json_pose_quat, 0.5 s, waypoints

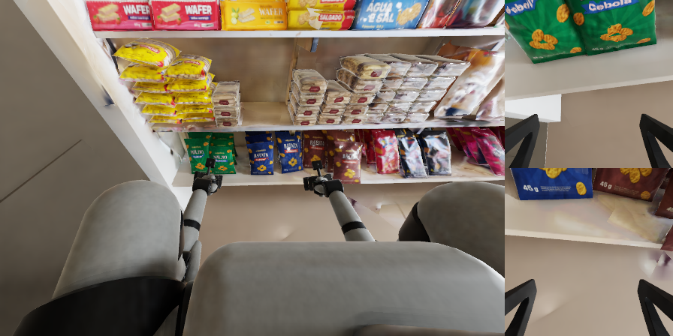R 581 -275 -218, 72 -10 -69, 3 -98 19, 89. L 590 290 -206, 73 15 -66, -2 -97 -24, 89. Base. Camera 63 59 415, 70 0 -72, 0 -100 0
{"right": {"position": [0.581, -0.275, -0.218], "rotation": [0.079, 0.918, 0.052, 0.386], "gripper": 0.089}, "left": {"position": [0.590, 0.290, -0.206], "rotation": [0.108, -0.910, 0.058, -0.396], "gripper": 0.089}, "base": [0.000, 0.000, 0.000]}

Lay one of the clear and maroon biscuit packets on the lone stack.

{"left": {"position": [0.591, 0.290, -0.206], "rotation": [0.108, -0.910, 0.058, -0.395]}, "base": [0.015, 0.020, 0.000]}
